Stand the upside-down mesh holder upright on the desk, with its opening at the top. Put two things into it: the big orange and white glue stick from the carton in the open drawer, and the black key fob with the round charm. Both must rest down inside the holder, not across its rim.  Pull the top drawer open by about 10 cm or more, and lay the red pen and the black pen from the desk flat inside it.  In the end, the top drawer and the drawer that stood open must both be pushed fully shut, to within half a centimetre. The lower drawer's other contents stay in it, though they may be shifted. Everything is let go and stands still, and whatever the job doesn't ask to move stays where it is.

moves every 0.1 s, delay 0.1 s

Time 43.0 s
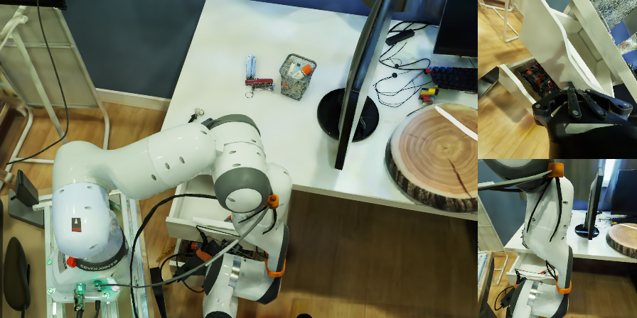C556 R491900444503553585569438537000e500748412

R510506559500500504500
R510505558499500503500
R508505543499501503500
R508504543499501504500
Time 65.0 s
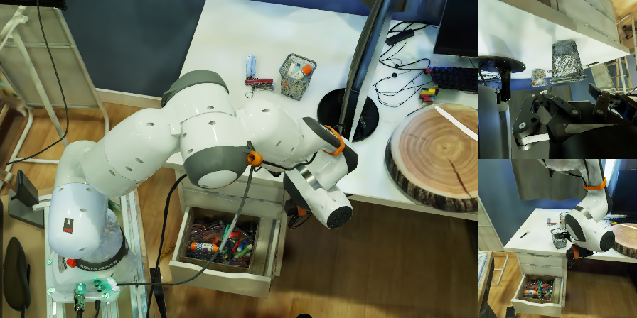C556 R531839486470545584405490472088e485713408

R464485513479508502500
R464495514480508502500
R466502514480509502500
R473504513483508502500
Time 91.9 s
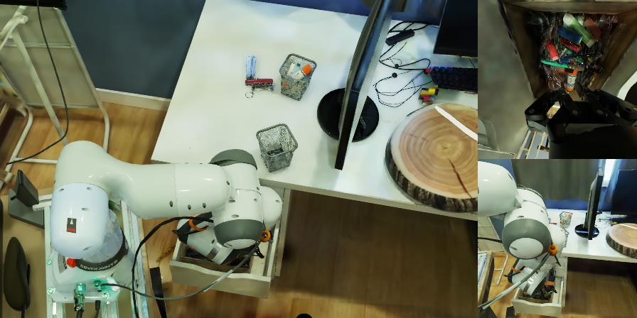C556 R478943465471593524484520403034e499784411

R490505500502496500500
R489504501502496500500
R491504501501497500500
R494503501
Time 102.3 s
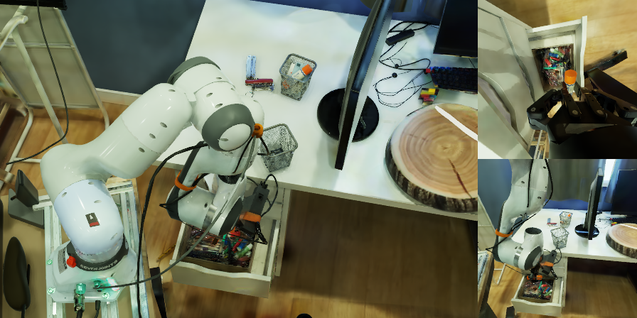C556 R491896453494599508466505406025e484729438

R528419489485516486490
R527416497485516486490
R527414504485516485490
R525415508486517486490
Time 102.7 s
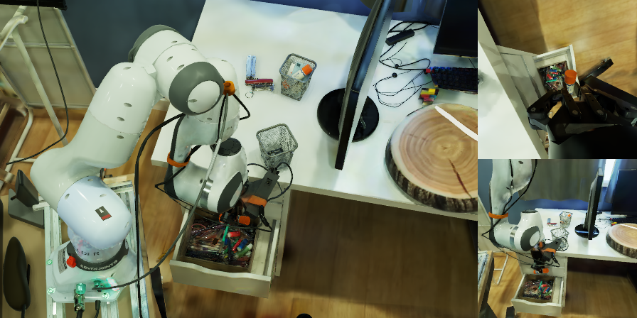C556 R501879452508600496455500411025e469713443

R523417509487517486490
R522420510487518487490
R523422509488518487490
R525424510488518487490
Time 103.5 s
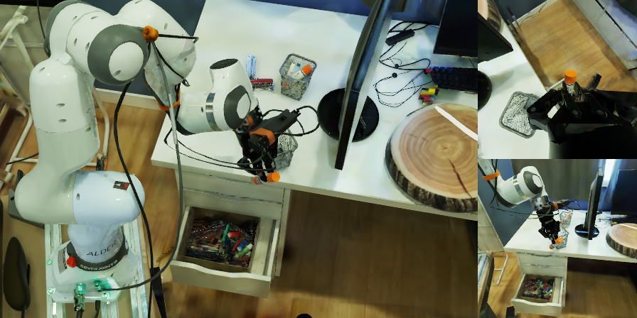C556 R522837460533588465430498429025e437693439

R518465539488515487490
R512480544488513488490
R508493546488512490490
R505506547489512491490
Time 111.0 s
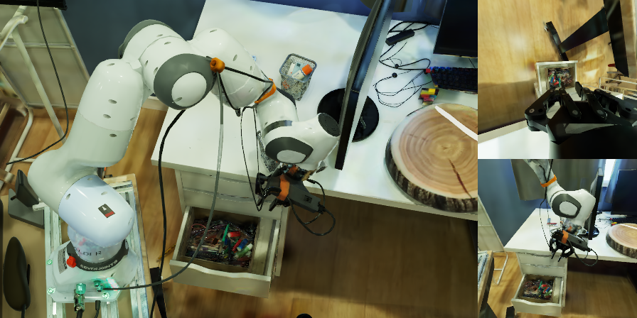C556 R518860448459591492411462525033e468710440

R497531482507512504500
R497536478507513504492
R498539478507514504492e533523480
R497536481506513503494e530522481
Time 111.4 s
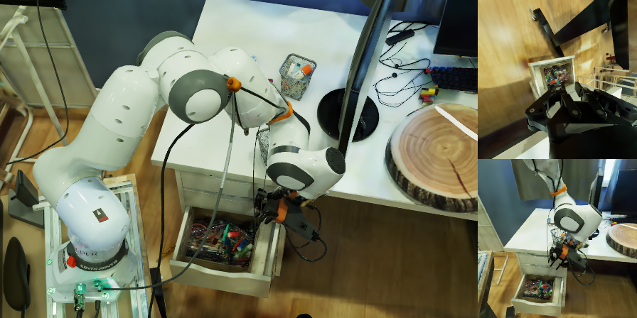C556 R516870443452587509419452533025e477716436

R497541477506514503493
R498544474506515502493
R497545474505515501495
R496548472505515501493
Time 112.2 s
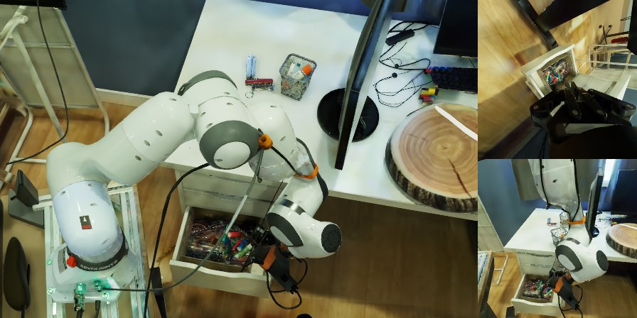C556 R512890433452580537435440546010e492731422

R493553468504516502495
R492553469504516502500
R491553470504516503500
R490552471504516504500
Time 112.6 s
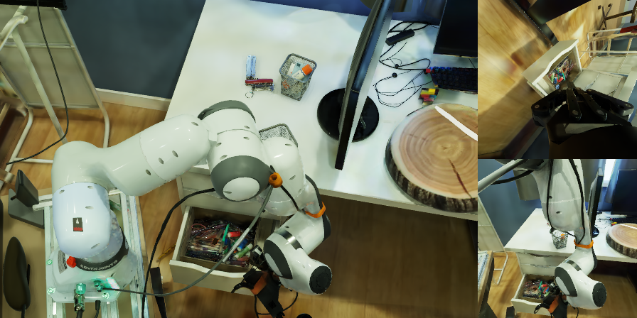C556 R510905426459575552445434552004e499744411

R491553474504516504490
R491554477505517505496e508556457
R491554480505516505497e504557458
R492556486506516505500
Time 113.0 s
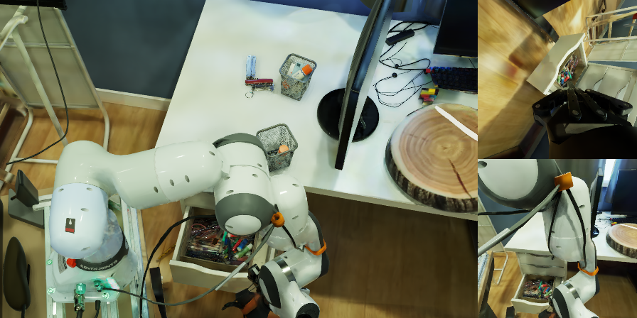C556 R509916421465571561455430555000e502756401

R493557490505516504500
R493555493505514504500
R492544495503510504500
R491539497501507504500
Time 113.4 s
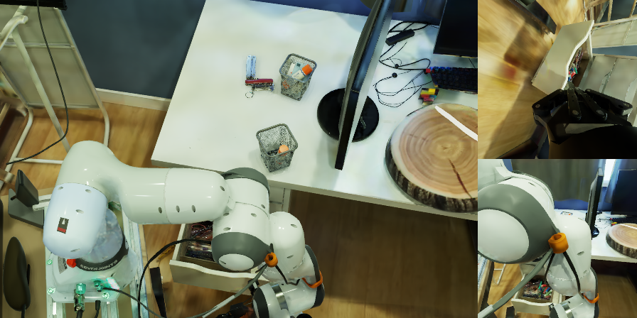C556 R510929420474565572466424556000e502771391

R492534499500505503500
R492530500499505504500
R491527499499504504500
R489525497499504505500
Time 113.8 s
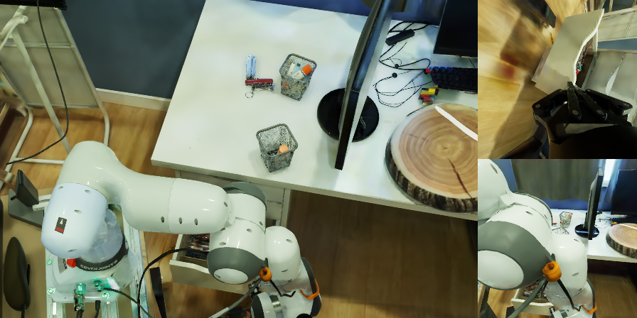C556 R511937422478562575469422555000e500780388

R488522495498503505500
R488520495498503504500
R488518495498502504500
R487517496498502504500
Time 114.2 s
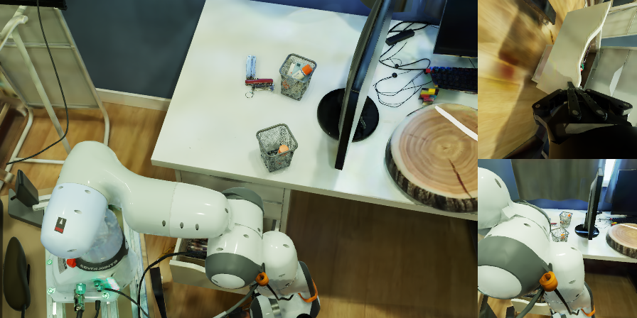C556 R512940423479561576470422555000e499785388

R487517497497502505500
R486515496497502505500
R485513494497501505500e497509497
R485511492497501505500
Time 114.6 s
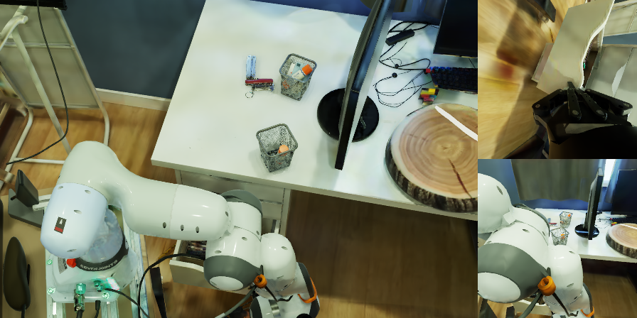C556 R512942425480560577471421554000e498787388

R484510491497500504500
R483509489496500505500
R482509489496499505500
R483509490496499504500
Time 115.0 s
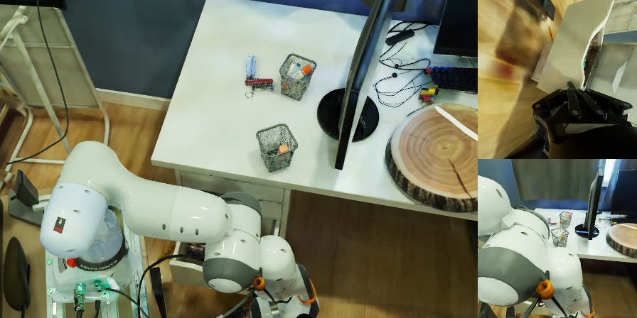C556 R512943425481560578473421554000e498788387

R487507492496498503500
R492504494497498502500
R496501496
R500499497
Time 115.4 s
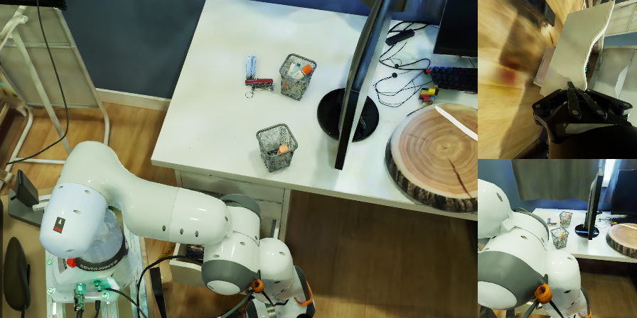C556 R508945423478561576475421556000e497789387

R500499499
hold
R501498501
R501498501
R501498500
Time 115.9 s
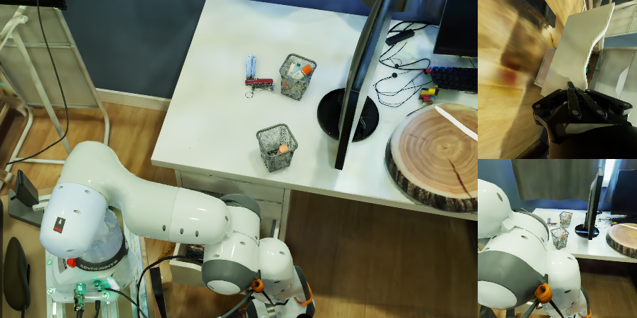C556 R508945422478561576475421556000e497789387

R501498500
hold
hold
hold
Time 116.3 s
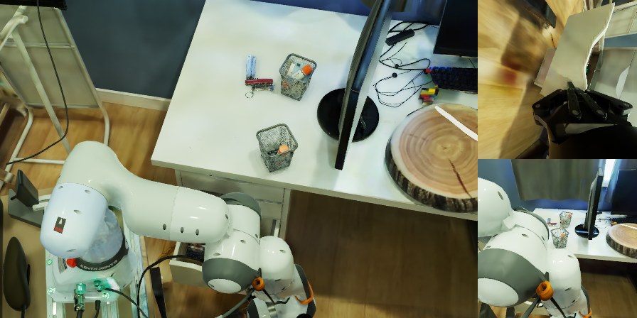C556 R508945422477562575474422557000e497789388

hold
R499499502
R499499503
R500499507
R501499510
R503499517
R505499522
R508499533
R510500542
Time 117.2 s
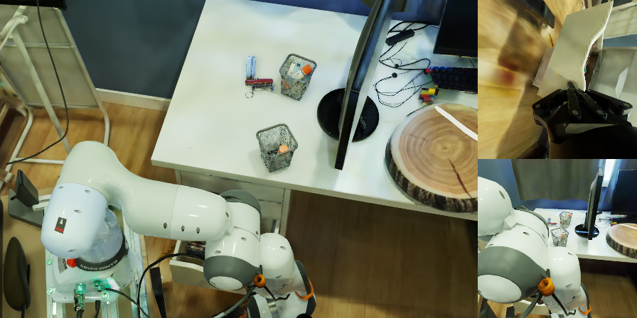C556 R508945426476561575474421556000e498789390

R510500535
R511499546501503499500
R513499553502503499500
R514499557502503499500
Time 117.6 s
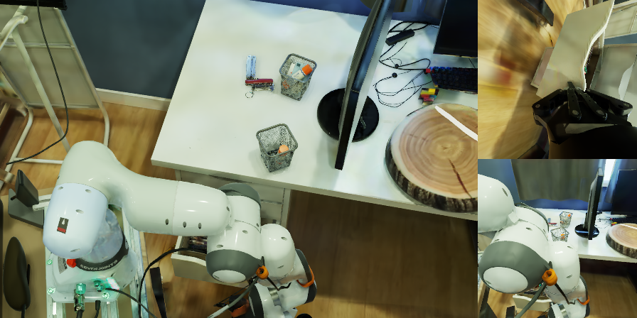C556 R510945434475563574474422557000e498789394

R514499561502503499500
R515499564502503499500
R516500564502503499500
R513500549503504499500
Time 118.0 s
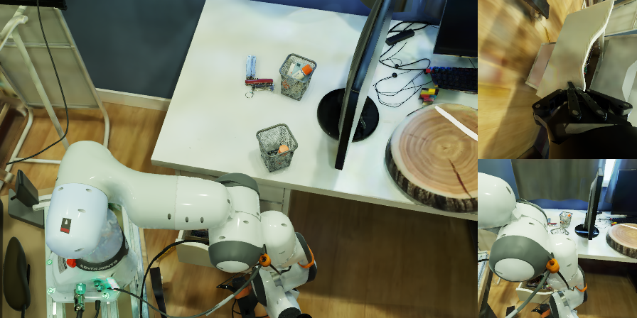C556 R512945447475563573473423558000e498789400

R514502548503504499500
R515503547502504499500
R517506548501504498500
R518507553501504498500
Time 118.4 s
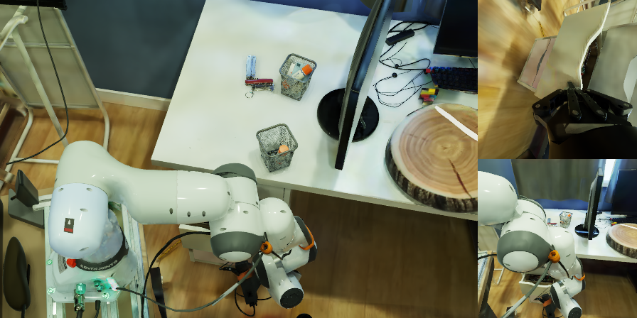C556 R514943460474563574473422557000e498789406

R518507555502504498500
R517507551502505499500
R516507546503505499500e488519524
R515507539503505499500e488518521
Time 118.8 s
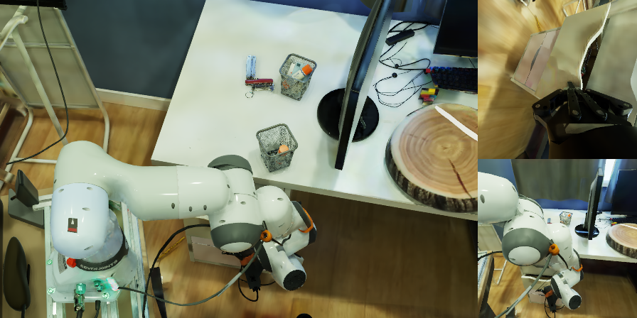C556 R516943472474563573473423557000e497790413

R514508532502504499500
R512508524502504499500
R512508519502504499500
R511508515502504499500
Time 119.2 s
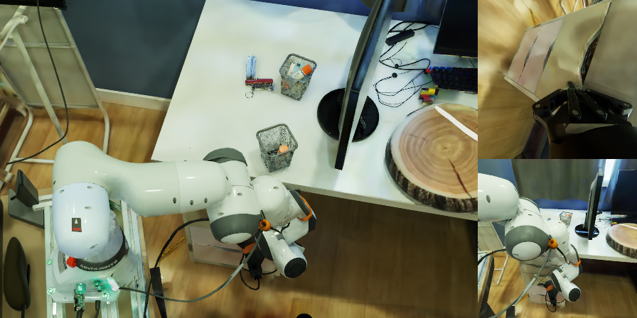C556 R518943481475563573473423557000e495792418

R511508514502504499500
R511507515502504499500
R510507515502504499500
R510506517502503499500
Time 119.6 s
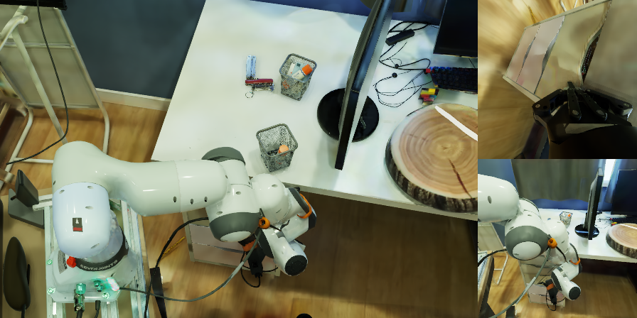C556 R518944482475563573474423558000e494793419

R510506519503503499500e490514513
R510506519503503499500e490513512
R509505519503503499500
R508503519504503499500
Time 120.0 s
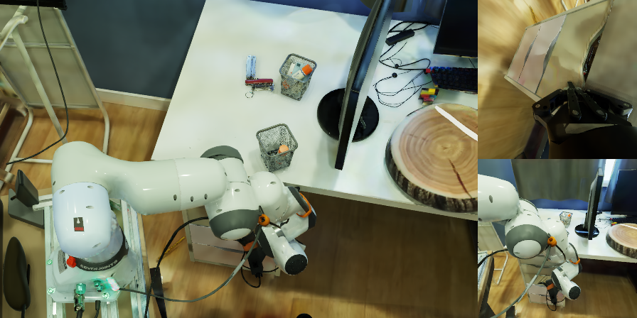C556 R519945482475564572473424559000e494793421

R508501519505503499500
R508501519505504499500
R508501519505503499500
R508501519505503499500
R508500519505503499500
R507500514505503499500
R506499509505503499500
R502497495505503499514
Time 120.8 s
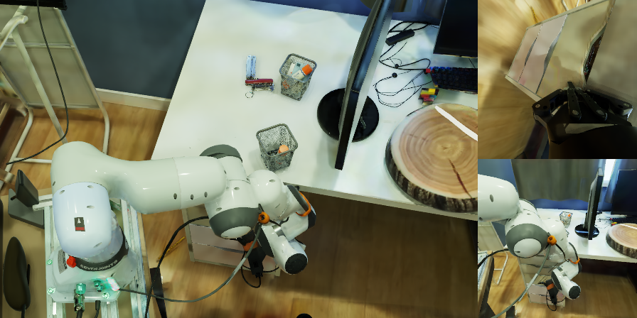C556 R519945482476565572473424559000e494793421

R499494482505503499510
R495483467505503499540
R492472456505502499537
R492453454505502500540
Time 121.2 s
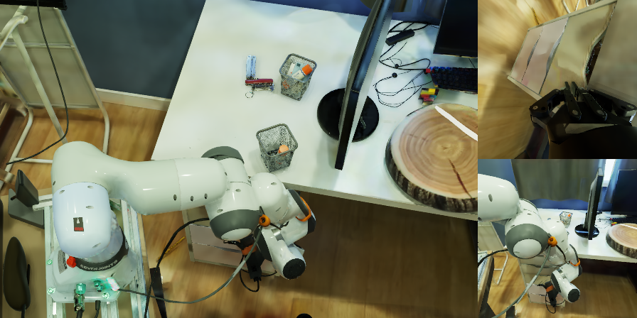C556 R518945477476565573474424559018e495791419

R493437457504502500540
R494428466504502499540
R493425473503501499540
R492436482503500499538
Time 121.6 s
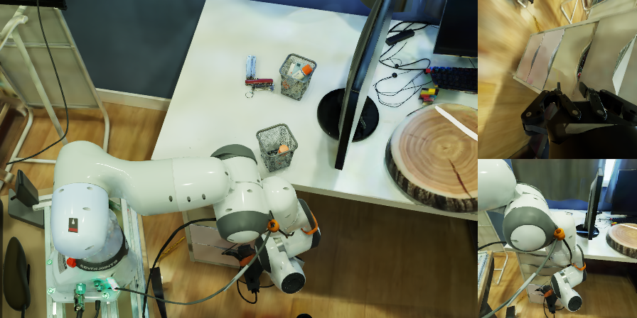C556 R517933465477564574475423559055e500778412

R492449487503500499529
R493467493503501499519
R495480497503501499510
R497489499503501499500
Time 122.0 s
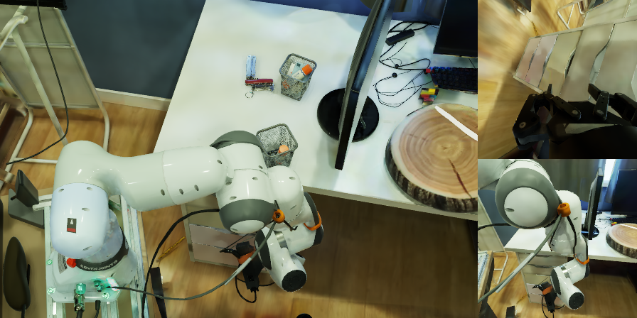C556 R515919461476564573475423559088e502763410

R500494500504501499500
R503496501504502498500
R505496501504502498500
R505496500503502498500
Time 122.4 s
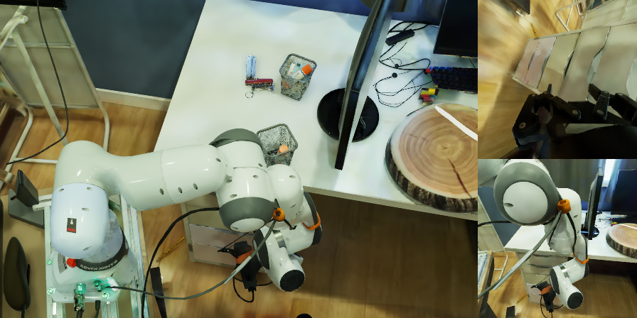C556 R514918461476563574475423558088e502762409

R504497500
R502498500
hold
hold
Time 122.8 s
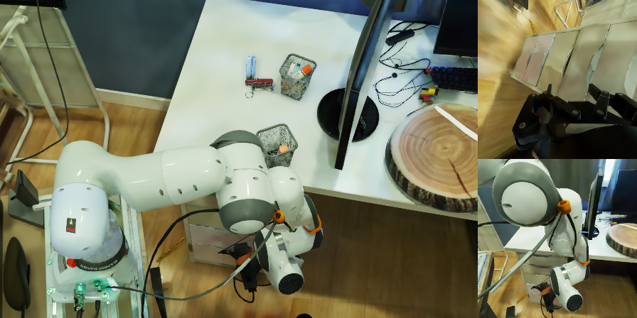C556 R515918460478562576475422557088e502762408

hold
hold
hold
hold
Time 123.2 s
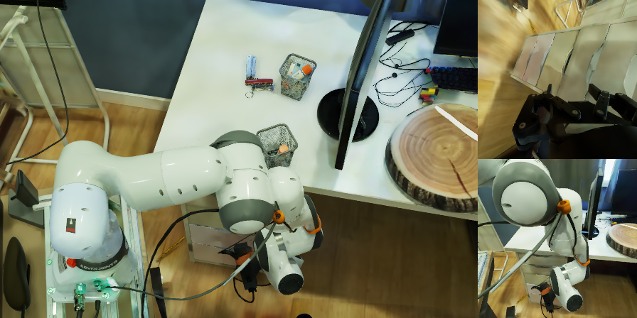C556 R515917460479562576475422557088e502762408

hold
hold
hold
hold
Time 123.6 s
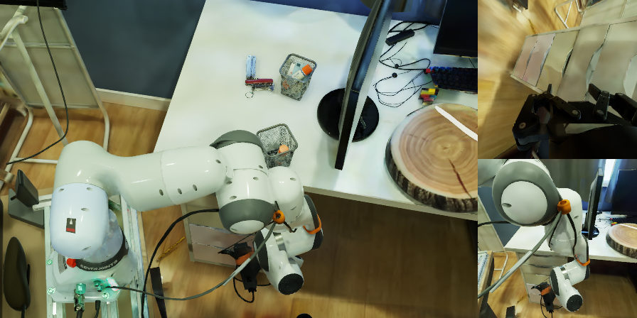C556 R515917460479562576475422557088e502762408

hold
hold
hold
hold
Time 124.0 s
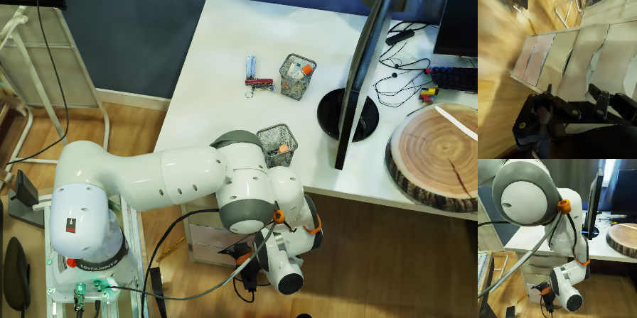C556 R515917460478562576475422557088e502762408

done
